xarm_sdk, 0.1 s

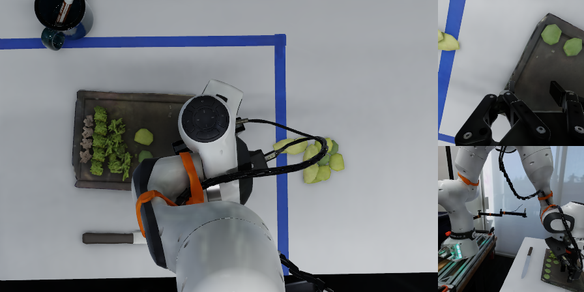R 535 -27 52, -2 0 -100, -22 98 1, 60. Camera 450 -32 1117, 7 -1 -100, -15 -99 0
arm.set_servo_cartesian([534.6, -27.4, 51.6, 179.5, -0.9, -167.3])
arm.set_gripper_position(570)

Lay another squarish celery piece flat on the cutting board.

arm.set_servo_cartesian([513.9, -71.2, 60.6, 180.1, 0.0, -159.3])
